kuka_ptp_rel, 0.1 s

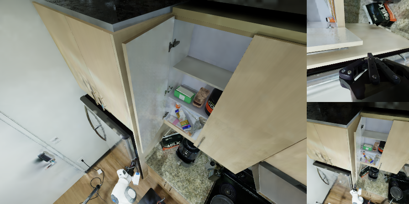R joints 27 -50 40 -124 -20 135 -33, 169 473 603, 86 36 -37, -36 -10 -93, 0. Camera -8 93 1827, 49 46 -74, 69 -73 0

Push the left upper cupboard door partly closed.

PTP_REL {A1 0.15, A2 0.35, A3 -0.30, A4 -0.03, A5 -0.33, A6 0.75, A7 -0.59}
